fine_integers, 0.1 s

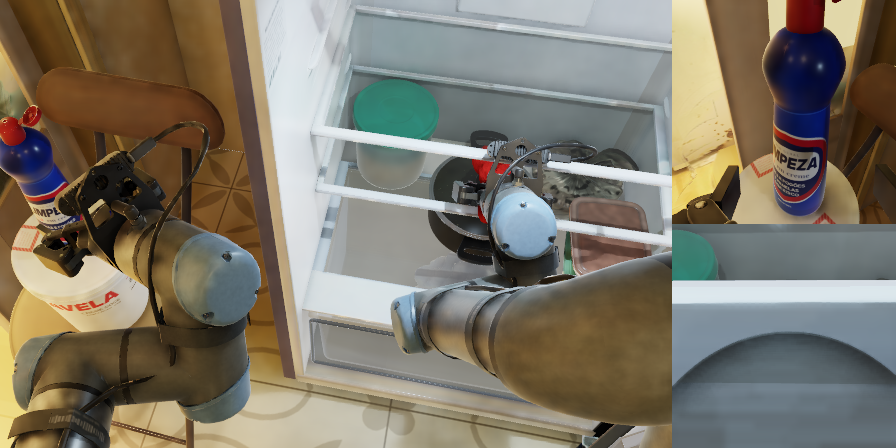R 610 -177 467, 71 1 -70, 2 -100 0, 88. L 309 360 702, 43 80 -42, 88 -47 1, 88. Camera -91 -39 1372, 54 10 -84, 19 -98 0
60978,-17663,46745,-28936,-260,-12126,8759,30898,35997,70229,-19449,-11696,-12492,8760

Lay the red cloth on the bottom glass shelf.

61033,-17793,46839,-28922,-236,-12163,8360,30907,36010,70253,-19444,-11691,-12511,8747
